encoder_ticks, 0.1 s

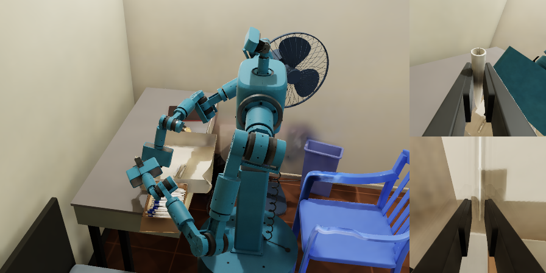R joints 152 -108 8 59 50 -80 -12, 487 34 35, 19 14 -97, -98 6 -18, 13. L joints -101 -65 139 -110 -51 17 11, 530 114 176, 49 -86 -14, -82 -51 27, 9. Camera 36 1492 1290, 11 -82 -56, -99 -13 0
3776,820,2143,2721,2616,1143,1913,13,895,1303,3633,802,1465,2244,2169,9

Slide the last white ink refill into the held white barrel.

3771,812,2136,2690,2617,1161,1903,13,895,1303,3633,802,1465,2244,2169,0
